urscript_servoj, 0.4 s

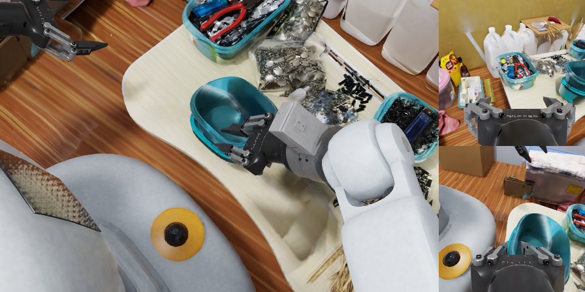R joints -11 46 -48 103 22 -16 -55, 338 43 113, -20 66 -72, 92 37 9, 24. L joints 125 -67 -69 -136 -30 29 26, 308 322 168, 79 -22 -58, -28 -96 0, 101. Camera 126 -188 930, 23 26 -94, 75 -67 0
servoj([-0.1934, 0.7992, -0.8460, 1.7894, 0.3754, -0.2722, -0.9563]) # right
rq_move(195) # right
servoj([2.1775, -1.1691, -1.2069, -2.3774, -0.5220, 0.5068, 0.4550]) # left
rq_move(2) # left

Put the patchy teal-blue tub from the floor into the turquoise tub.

servoj([-0.1482, 0.7216, -0.8067, 1.8682, 0.4255, -0.3025, -1.0074]) # right
rq_move(189) # right
rq_move(0) # left
